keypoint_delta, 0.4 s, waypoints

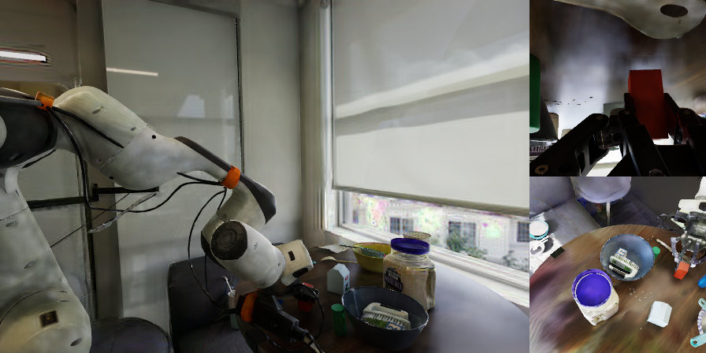R 95 353 640, 46 65 61, -78 -4 63, 29. Camera 397, 0 6 100, 100 2 0

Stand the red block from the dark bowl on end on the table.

R498508492482496516528499480
